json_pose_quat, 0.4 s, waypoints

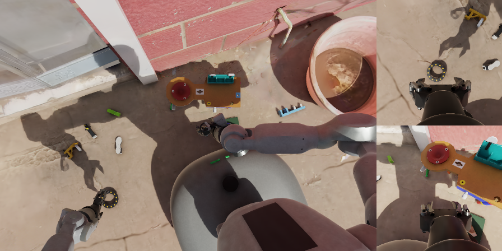R 357 12 94, 33 21 -92, 24 -96 -13, 66. L 158 549 93, 1 0 -100, 84 -54 1, 96. Camera 312 99 1142, 5 -2 -100, -32 -95 0
{"right": {"position": [0.357, 0.012, 0.094], "rotation": [0.086, -0.974, -0.107, -0.178], "gripper": 0.066}, "left": {"position": [0.158, 0.549, 0.093], "rotation": [0.001, 0.878, 0.479, 0.005], "gripper": 0.096}}

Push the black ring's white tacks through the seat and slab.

{"right": {"rotation": [0.086, -0.974, -0.107, -0.179]}, "left": {"position": [0.149, 0.559, 0.091], "rotation": [-0.002, 0.874, 0.486, 0.002], "gripper": 0.097}}
